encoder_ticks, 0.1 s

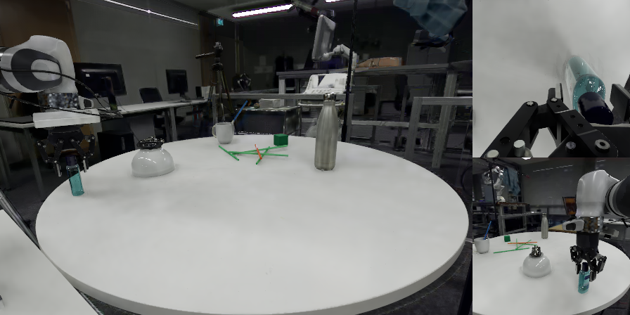R joints 7 -1 28 -159 7 158 -43, 317 219 70, -1 1 -100, -95 30 2, 56. Camera 65 -584 300, 74 61 -28, 63 -78 -3
2128,2041,2367,239,2124,3851,1556,56

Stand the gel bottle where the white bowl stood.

2118,2038,2374,236,2096,3854,1585,16
